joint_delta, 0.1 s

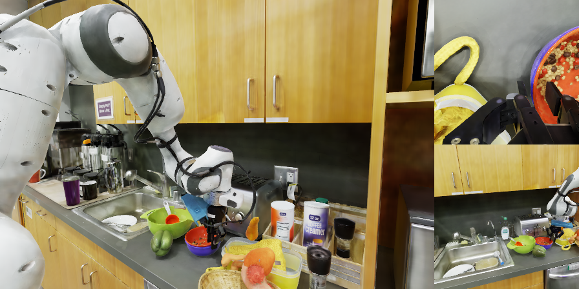R joints -5 19 -1 -129 22 152 11, 559 -46 60, 12 17 -98, 60 77 21, 28. Camera -87 -384 482, 90 43 -11, 43 -90 -2

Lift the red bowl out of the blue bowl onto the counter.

R500501500500500501500499
